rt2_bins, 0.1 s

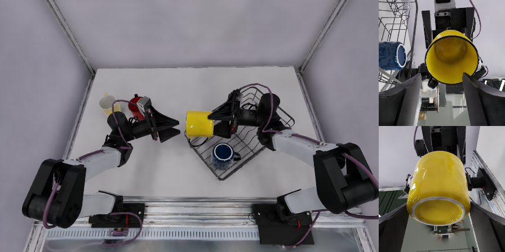R 252 -41 251, 12 99 -3, -4 -2 -100, 84. L 252 78 232, 36 -93 1, -2 0 100, 57. Camera -113 13 858, 50 3 -86, 1 -100 -3

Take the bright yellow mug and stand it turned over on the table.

0 128 128 128 128 128 128 127 128 128 127 128 128 128 85
